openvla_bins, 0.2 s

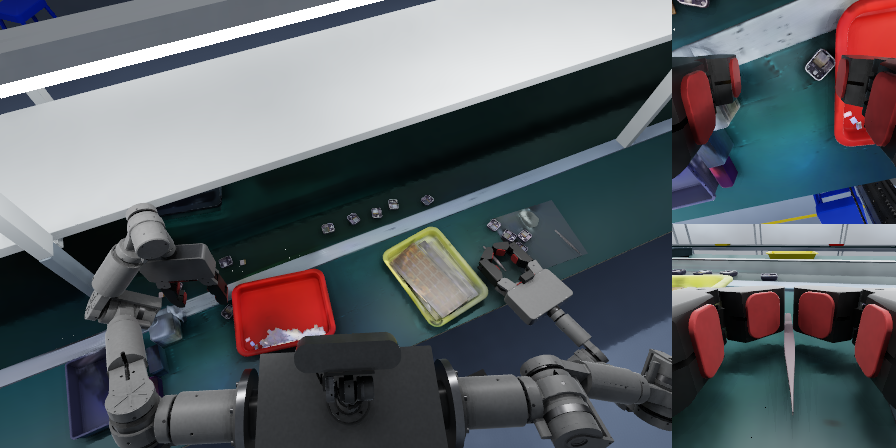R 531 82 1420, -48 -65 58, 87 -42 25, 2. L -413 231 1249, 2 56 83, 100 -3 -1, 106. Camera 1293, -2 -53 -85

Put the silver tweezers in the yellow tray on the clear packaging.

127 120 116 128 128 128 0 128 128 128 128 128 128 255
